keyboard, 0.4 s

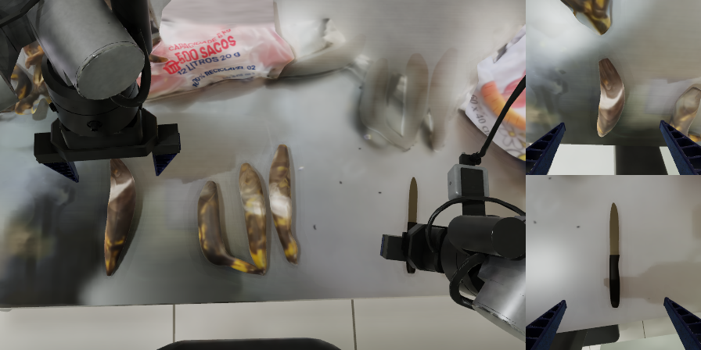R 318 786 117, 2 96 27, 100 0 -10, 103. L -103 772 206, 2 98 -17, 99 0 11, 102. Camera 856, 11 96 26, 99 -11 0

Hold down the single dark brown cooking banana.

L> d1 f21 x10
